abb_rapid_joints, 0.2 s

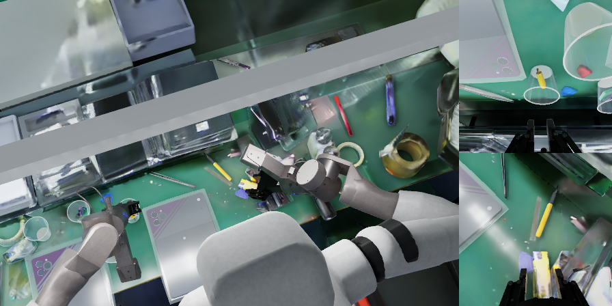R joints -18 57 -15 -128 44 49 -3, 333 -187 41, 47 35 -81, 59 -81 -1, 38. L joints -42 52 59 -119 66 -42 -62, 417 134 99, 47 -19 -86, 26 96 -7, 17. Camera -58 94 1329, 36 -19 -92, -47 -88 0
T_ROB_R: MoveAbsJ [-17.8,57.4,-15.2,-127.9,43.9,48.8,-3.2], vmax, fine, tool0;
T_ROB_R: g_MoveTo 38.4;
T_ROB_L: MoveAbsJ [-41.8,52.5,58.6,-118.9,66.2,-41.7,-62.0], vmax, fine, tool0;
T_ROB_L: g_MoveTo 16.9;

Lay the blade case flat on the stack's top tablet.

T_ROB_R: MoveAbsJ [-16.3,58.4,-17.3,-126.8,44.3,47.5,-3.4], vmax, fine, tool0;
T_ROB_R: g_MoveTo 38.8;
T_ROB_L: g_MoveTo 16.5;
